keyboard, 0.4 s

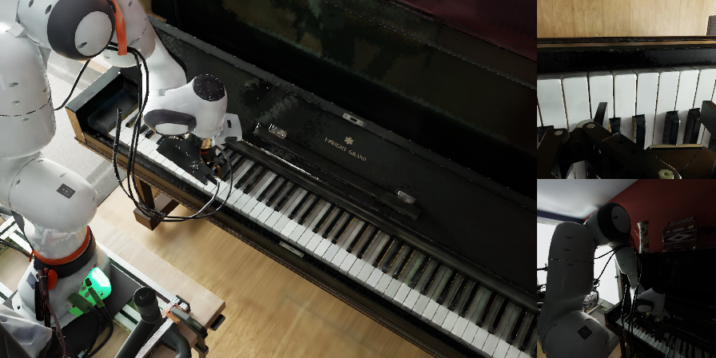R -177 1214 898, -16 98 11, -82 -20 54, 88. Camera 1240, 0 81 58, 100 0 0

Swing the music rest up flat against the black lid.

> r1
